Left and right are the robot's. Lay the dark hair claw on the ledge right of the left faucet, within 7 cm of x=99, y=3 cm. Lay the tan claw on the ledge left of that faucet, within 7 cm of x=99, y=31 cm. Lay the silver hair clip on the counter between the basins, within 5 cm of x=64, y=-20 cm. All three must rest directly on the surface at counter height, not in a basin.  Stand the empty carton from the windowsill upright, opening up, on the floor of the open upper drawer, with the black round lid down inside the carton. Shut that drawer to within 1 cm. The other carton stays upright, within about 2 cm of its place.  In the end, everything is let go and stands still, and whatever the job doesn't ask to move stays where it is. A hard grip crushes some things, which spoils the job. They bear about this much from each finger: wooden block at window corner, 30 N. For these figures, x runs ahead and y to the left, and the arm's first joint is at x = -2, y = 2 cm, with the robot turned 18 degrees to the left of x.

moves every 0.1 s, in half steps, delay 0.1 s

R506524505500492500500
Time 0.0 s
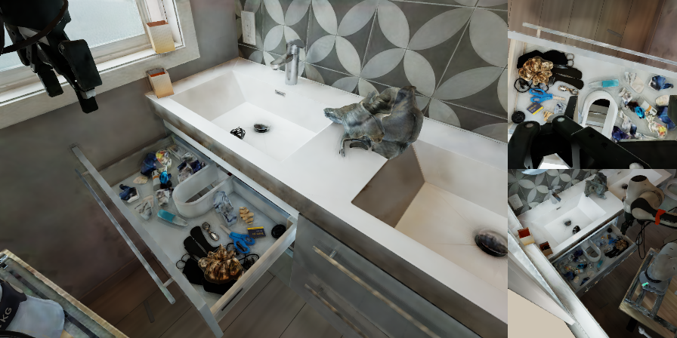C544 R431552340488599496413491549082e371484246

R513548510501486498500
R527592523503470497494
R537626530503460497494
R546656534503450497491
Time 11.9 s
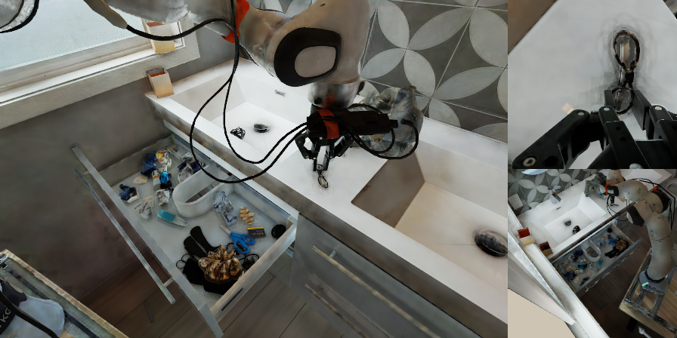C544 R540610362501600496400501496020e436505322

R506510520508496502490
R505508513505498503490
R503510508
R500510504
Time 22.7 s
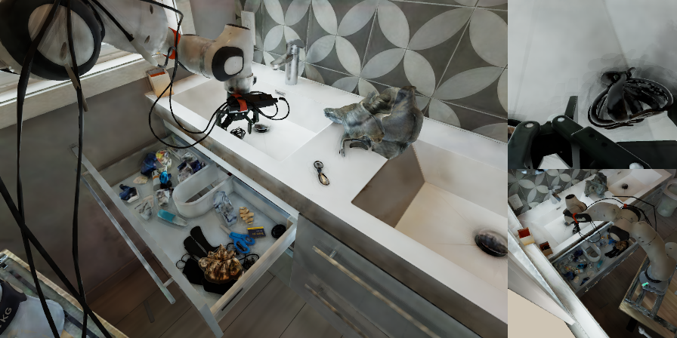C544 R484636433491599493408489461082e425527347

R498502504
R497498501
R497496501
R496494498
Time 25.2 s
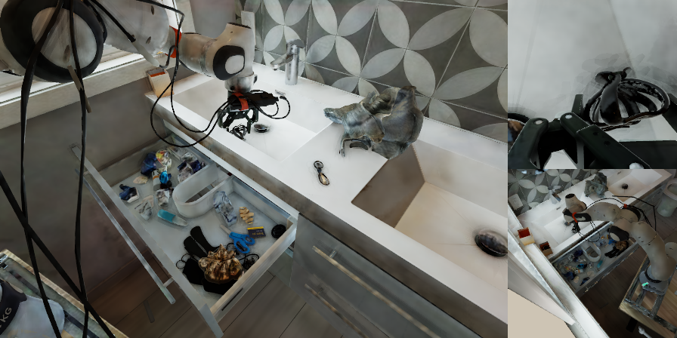C544 R485634434490599494409489460073e425527347

R498434490
R497448488
R500472487
R500490485
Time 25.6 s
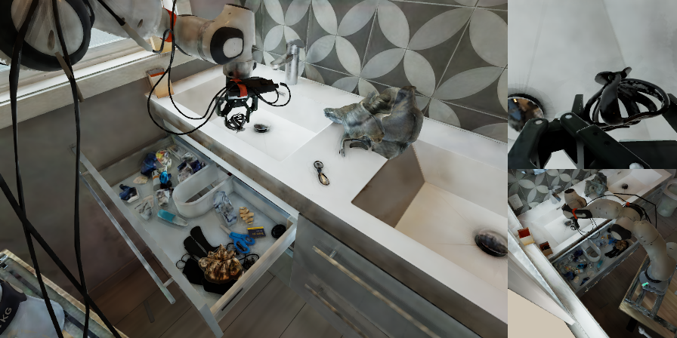C544 R484624435490599496409489460073e425523346

R502500486
R502504486
R503502488
R503500488
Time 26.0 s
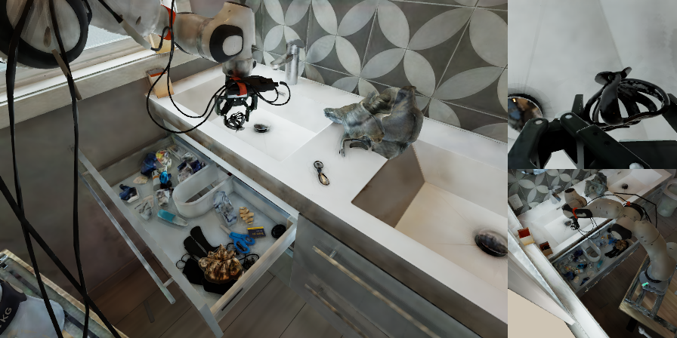C544 R484623435490599495409489460073e424522345

R504500491
R503498493
R503498495
hold
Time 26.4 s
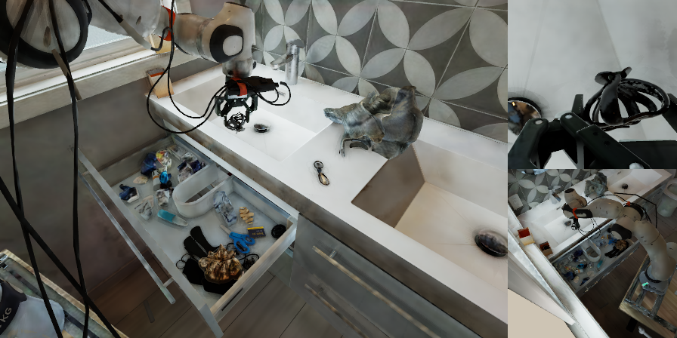C544 R484623433490599494409488460073e424522345

hold
hold
hold
hold
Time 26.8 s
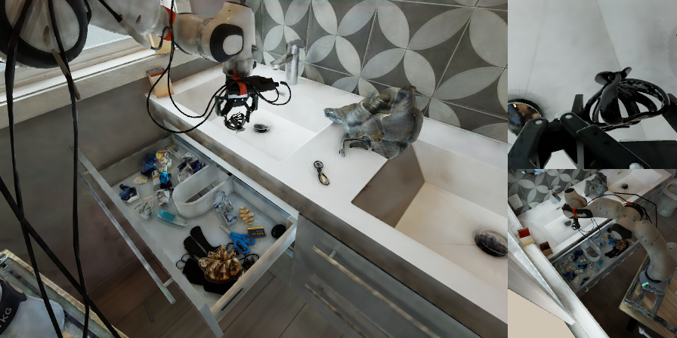C544 R484623433490599493409489461073e424521345

R508480497507508499490
R519460493515516496490
R538424489529532494490
R548396483541544493490
R567384489553556491490
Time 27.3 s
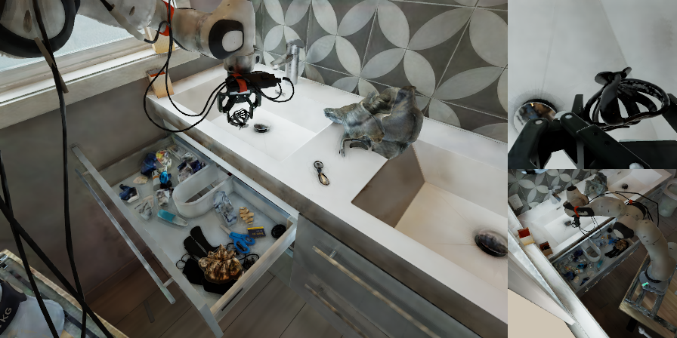C544 R489617433495600501405495468073e423516342

R582382494560564490490
R600410518562568489490
R614440540565570488490
R629474564563570487490
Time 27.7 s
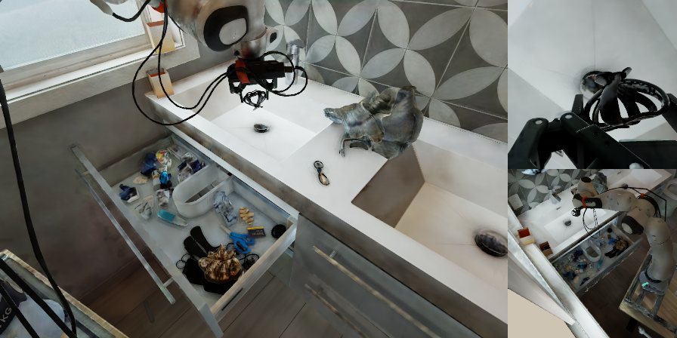C544 R504600434507595529400507500073e422504333

R640496583561568488490
R649508598561568488490
R659512609561566487490
R665512614561564487490
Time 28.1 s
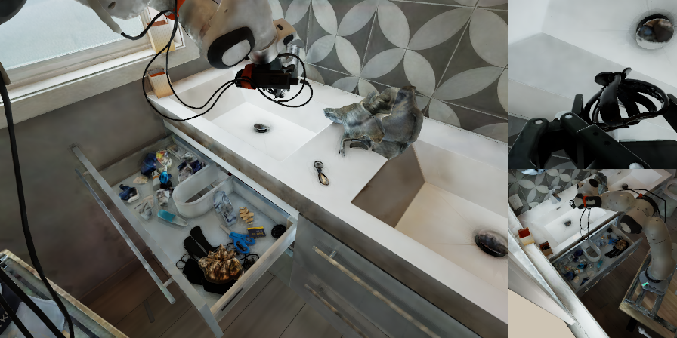C544 R520596441525584548406509533073e424506334

R667512615561562487490
R649512602554552488490
R631512587545544488490
R597520571534530489490
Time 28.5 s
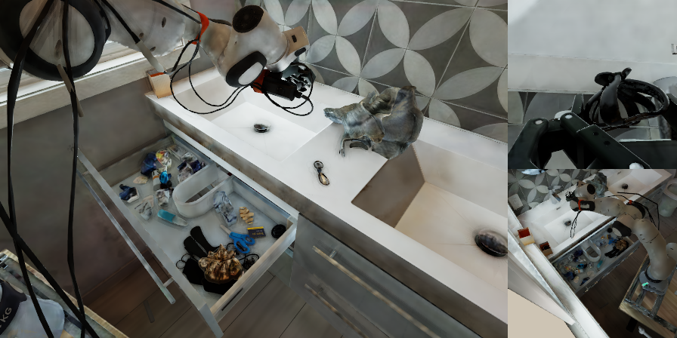C544 R543596454549567556424501565073e431528343

R567526564527518488490
R536536554518508491490
R523542541512502492490
R513542528507498494490
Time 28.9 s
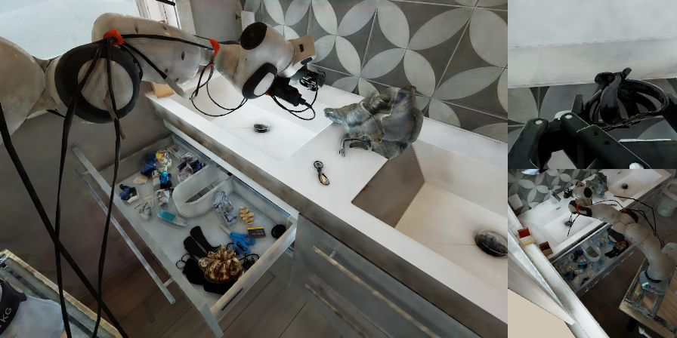C544 R552599460558559557432496573073e435547347

R509538519506498496490
R511528510
R512518503
R513512501
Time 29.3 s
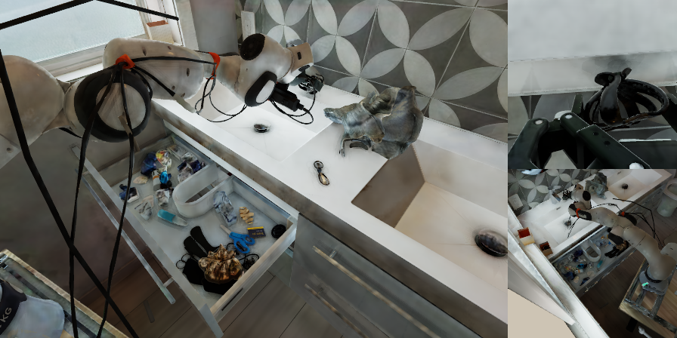C544 R552603463558557558432495573073e436556347

R512510499
R512512499
R510516498
R509510500
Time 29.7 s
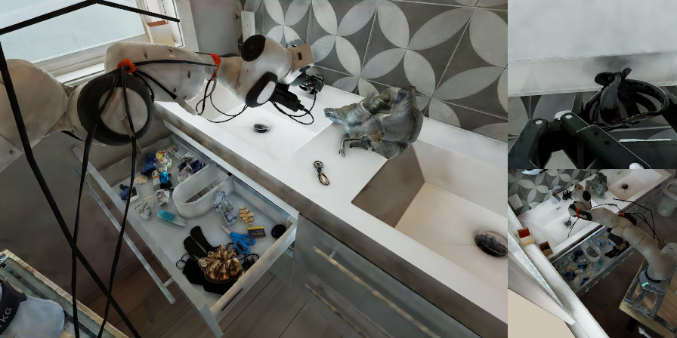C544 R553604463558557558432495573073e437558346

R505500504
R500500504
hold
hold
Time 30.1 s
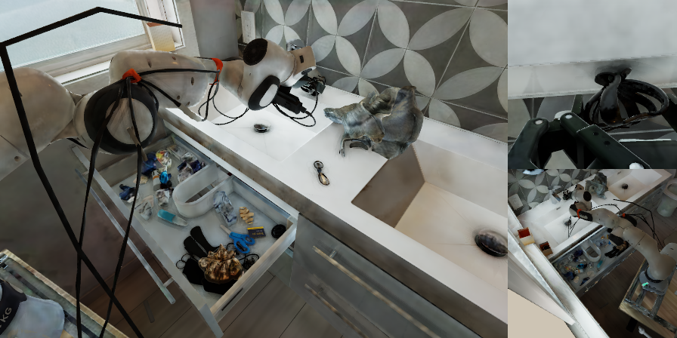C544 R554605463559556559432495573073e438561345

hold
hold
hold
R497500501499500502514
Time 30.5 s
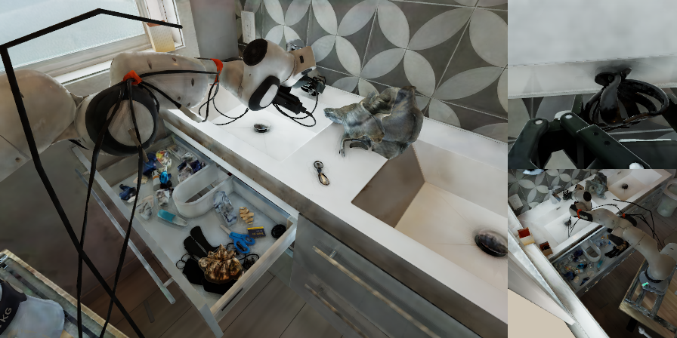C544 R554605463559555559432495573073e438562345

R497500501499500502509
R497500501499500502509
R499496502500500500505
R501492503
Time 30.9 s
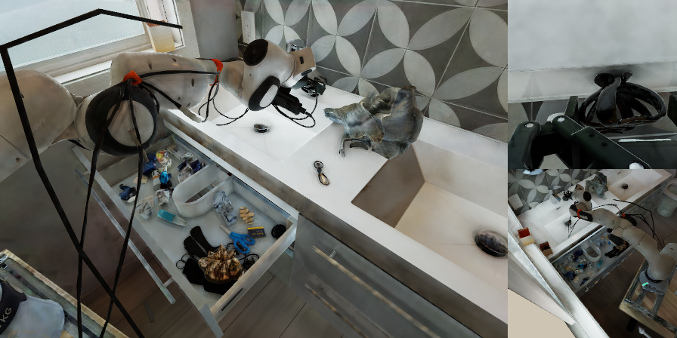C544 R554606463558557559432495573082e438562345

R501490503
R502490501
R502492501
R503494499
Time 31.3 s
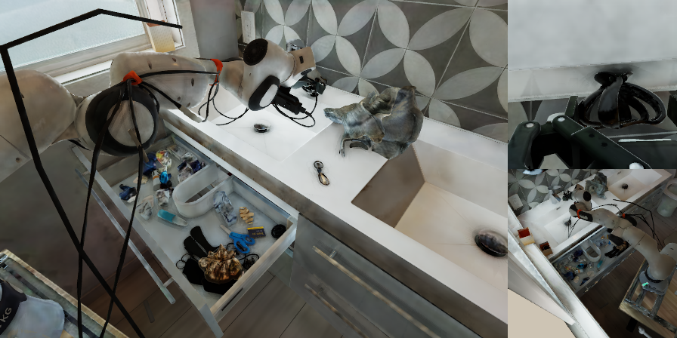C544 R553605463558556559432495573082e438562345

R501496498
hold
hold
hold
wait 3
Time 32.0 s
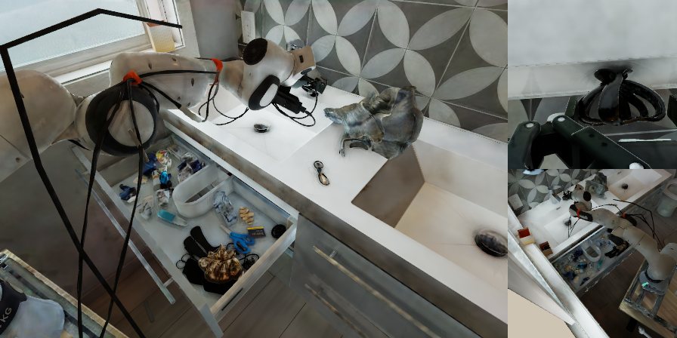C544 R554605463558556559432495573082e438562345

hold
hold
hold
hold
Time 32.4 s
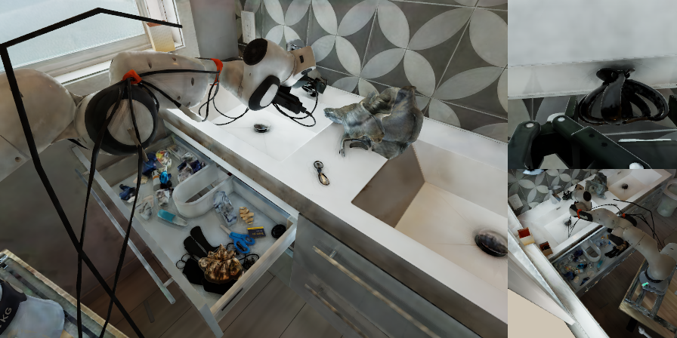C544 R554605463559556559432495573082e438562345

hold
hold
hold
hold
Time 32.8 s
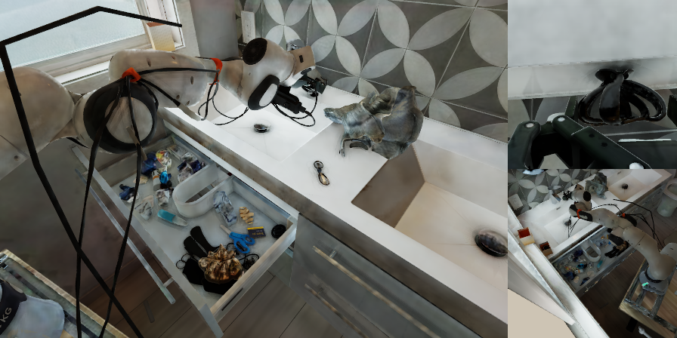C544 R554605463559556558432495573082e438561345

hold
R496494498
R492490494
R477476483
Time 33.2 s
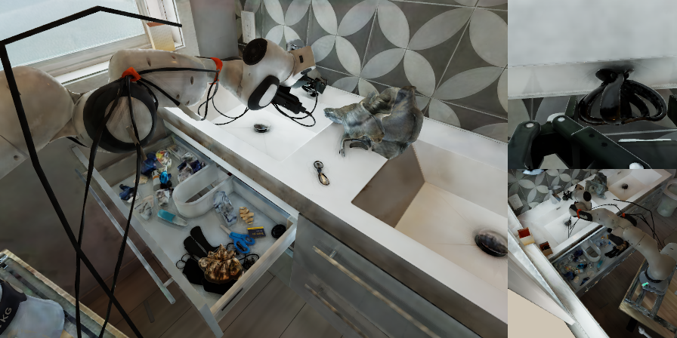C544 R554605463559556559432495573082e438561345

R464464472
R446454455496500505500
R431448439492498507500
R413458407483496512500
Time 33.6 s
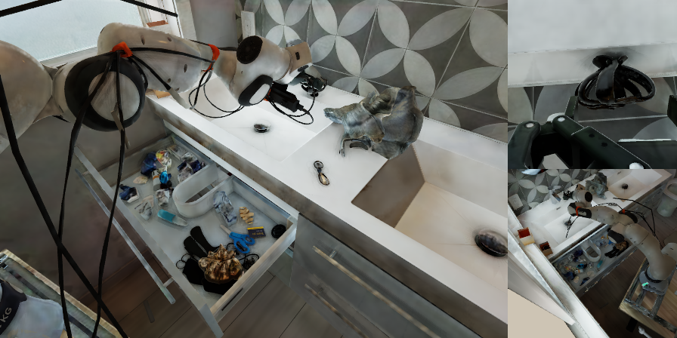C544 R550598461560553560431495572082e434546347

R400480374475496517500
R383522333462494524500
R370574296452494533500
R357622266443496537500
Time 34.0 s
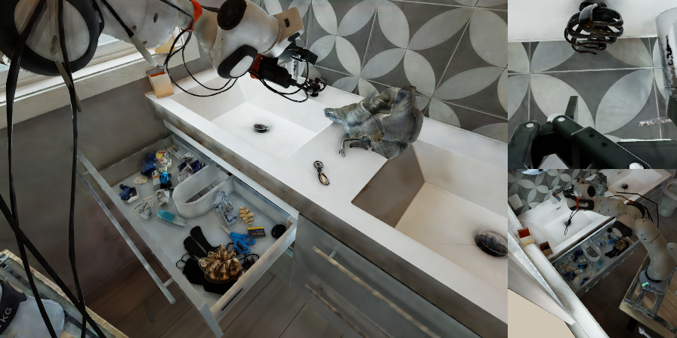C544 R541576456558552562428497570082e428520342

R350656245437496541500
R348662233435496540500
R351648232438498539500
R354614249444498536500
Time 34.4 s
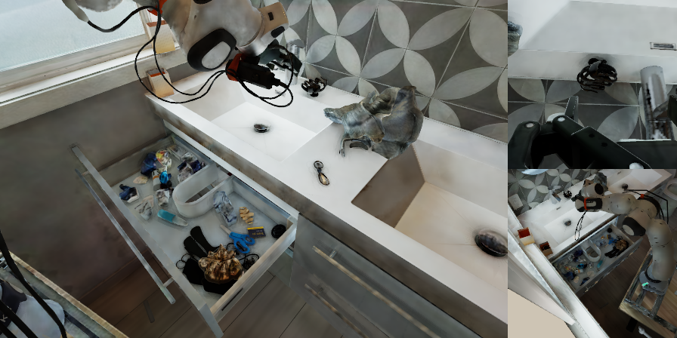C544 R524583432548571551424504565082e416498330

R364564280454498532500
R370528318463498527487
R378514340467498524487
R383522353468498522484
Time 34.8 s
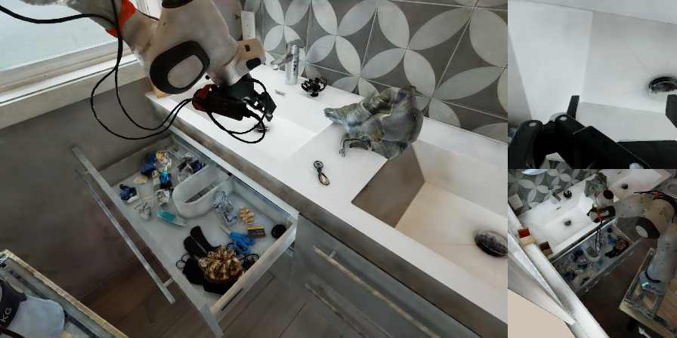C544 R502599400534589531421510560075e406486317

R390532361468500521493
R405554377474506514481
R420572388477512507487
R449602415487524494490
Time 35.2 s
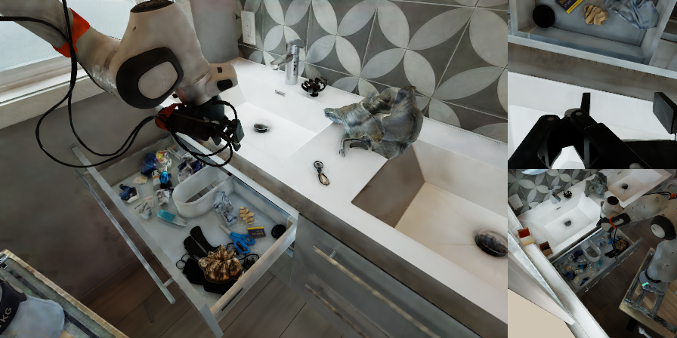C544 R481608380523596515417511555055e402479305

R477622441494532484500
R506638468499540473500
R532652484503544466500
R558644507502542461500
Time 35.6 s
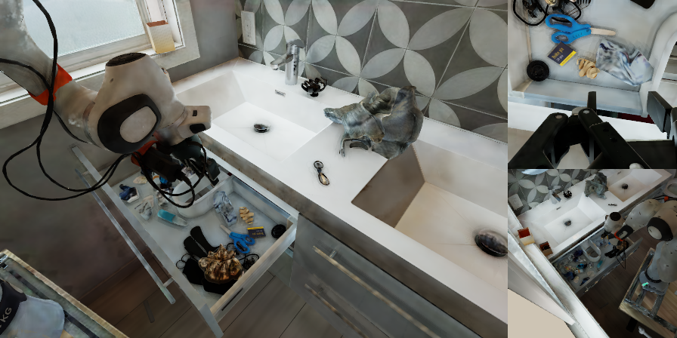C544 R469627369526596509424514564050e400482311

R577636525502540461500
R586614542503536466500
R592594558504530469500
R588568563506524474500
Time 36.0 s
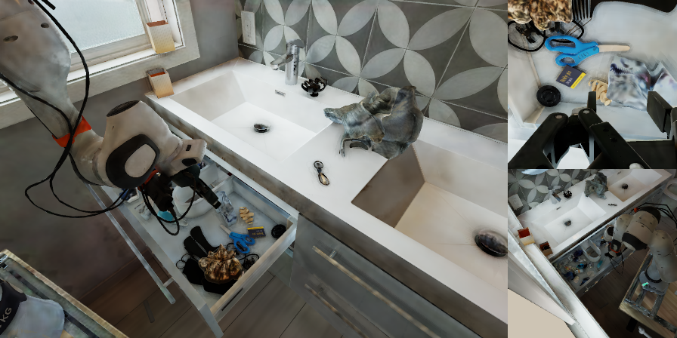C544 R470647366539592503439524575050e396497336

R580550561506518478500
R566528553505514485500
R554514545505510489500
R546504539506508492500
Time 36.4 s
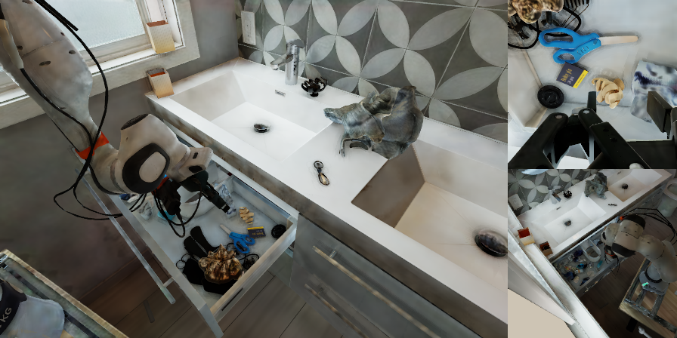C544 R476654370546589500446528579050e393508347

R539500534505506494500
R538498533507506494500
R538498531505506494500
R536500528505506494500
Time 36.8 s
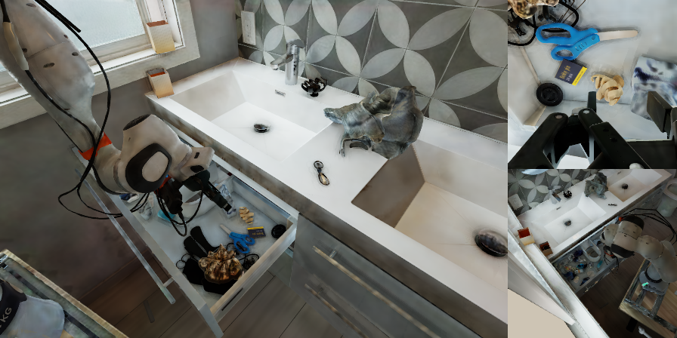C544 R477655371547588500447528580050e392510348

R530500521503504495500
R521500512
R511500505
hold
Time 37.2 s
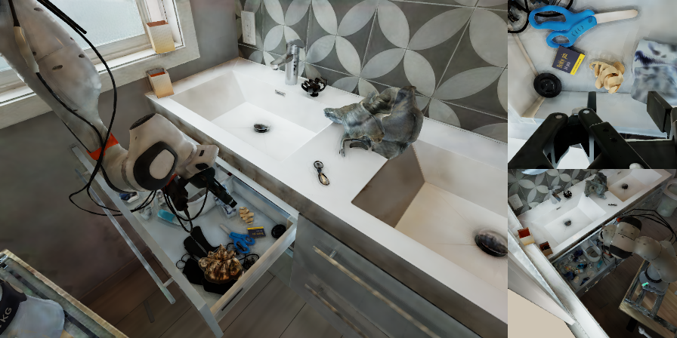C544 R481655375550587501449528582050e393512350

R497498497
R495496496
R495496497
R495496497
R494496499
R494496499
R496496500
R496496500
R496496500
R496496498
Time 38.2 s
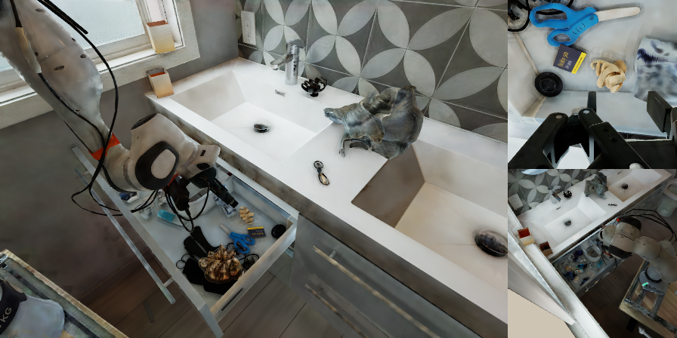C544 R482655375550587501450528582050e393513350

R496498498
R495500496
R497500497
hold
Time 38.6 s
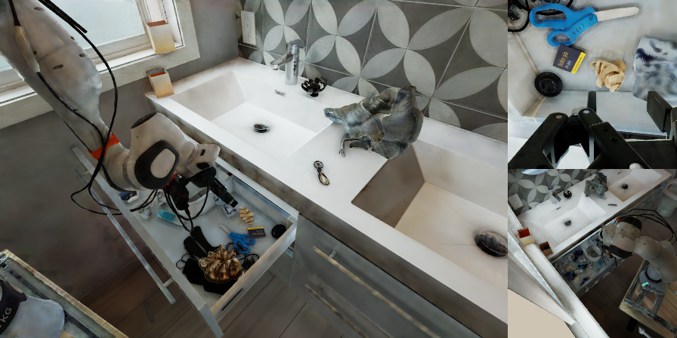C544 R481655375549587501450528582050e393512350

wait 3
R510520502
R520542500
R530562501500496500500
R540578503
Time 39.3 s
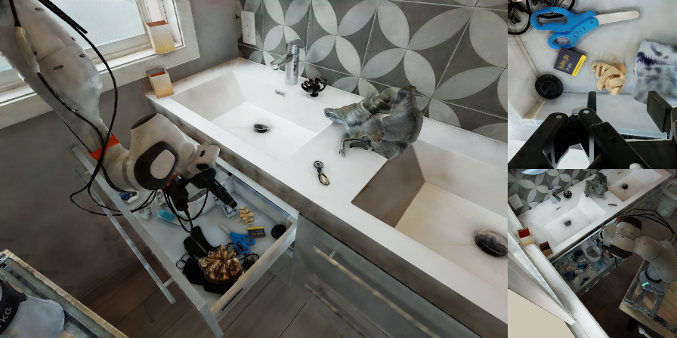C544 R481656374549587500450528582050e394513350

R549580508
R550580510
R545574512
R537566515
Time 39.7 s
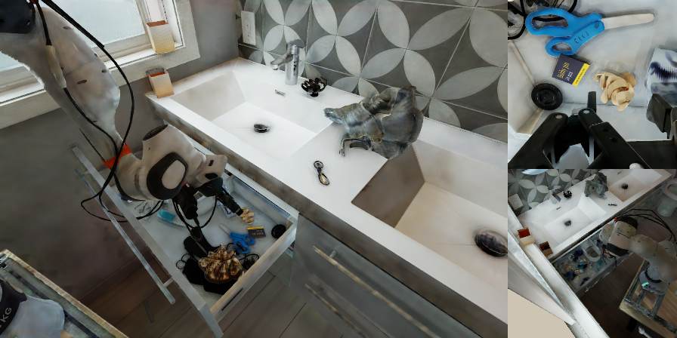C544 R486664373549587500449529581050e399519353

R526552514
R518538513
R513530510
R507528508
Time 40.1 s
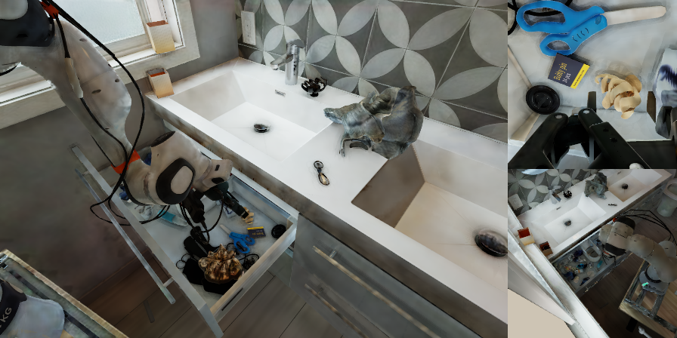C544 R489668373549587500449529581050e402524355

R507528508
R508528506
R506528505
R504524502
